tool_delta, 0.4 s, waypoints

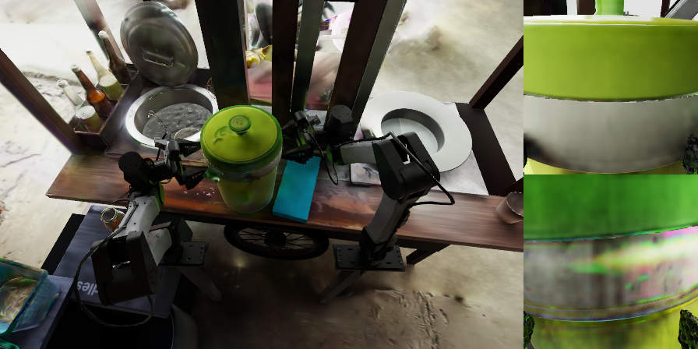R 40 626 518, -98 1 -22, -22 10 97, 90. L -180 605 460, 95 -3 32, 32 1 -95, 94. Camera 855, -2 83 55, 100 3 0

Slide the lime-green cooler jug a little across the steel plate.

R503502502497500500499 L497500490511501501500
